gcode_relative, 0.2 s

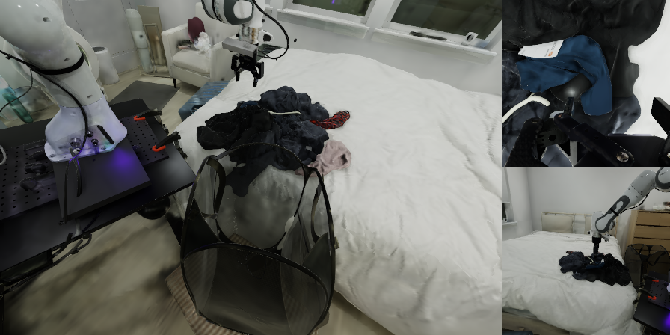R 583 -31 254, -3 -3 -100, -34 94 -1, 88. Camera 49 -698 638, 47 49 -74, 79 -61 9

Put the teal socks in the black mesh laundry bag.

G91 G1 X2.6 Y1.3 Z-5.2 A0.2 B-0.3 C0.5 S87.6
